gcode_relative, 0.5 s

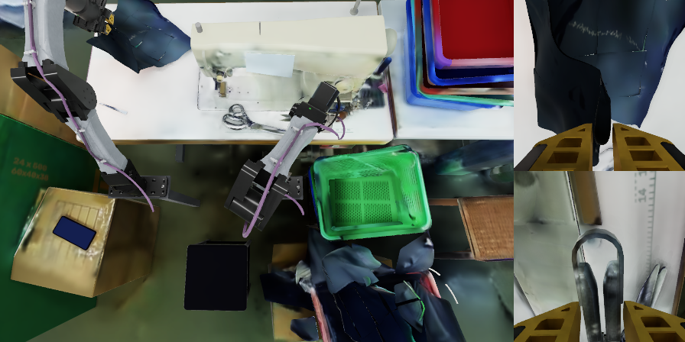R 216 -314 89, 43 4 -90, -90 12 -42, 23. L 472 276 215, 34 3 -94, 86 -40 30, 9. Camera -122 -199 873, 20 2 -98, 1 -100 -2

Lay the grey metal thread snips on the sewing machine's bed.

T1 G91 G1 X33.6 Y39.7 Z-17.1 A-1.0 B-1.5 C3.0 S0.6
T2 G91 G1 X32.3 Y-14.4 Z-24.0 A-0.5 B-0.7 C-0.3 S0.0
